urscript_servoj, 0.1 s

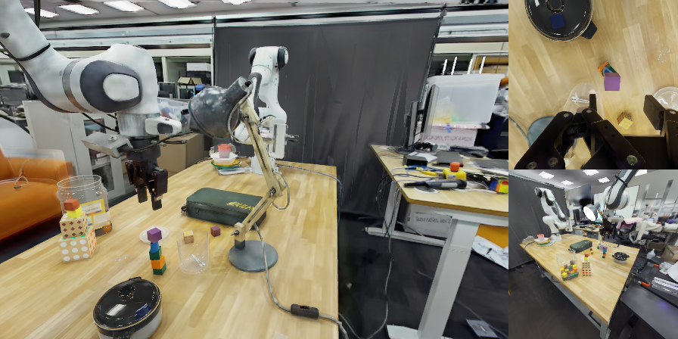R joints -5 10 8 -134 -2 144 12, 520 27 213, 0 0 -100, 15 99 0, 58. Camera 148 -466 480, 84 46 -30, 48 -87 2
servoj([-0.0929, 0.1689, 0.1470, -2.3307, -0.0312, 2.5150, 0.2012])
rq_move(86)

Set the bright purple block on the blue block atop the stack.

servoj([-0.0925, 0.1758, 0.1463, -2.3235, -0.0332, 2.5136, 0.2033])
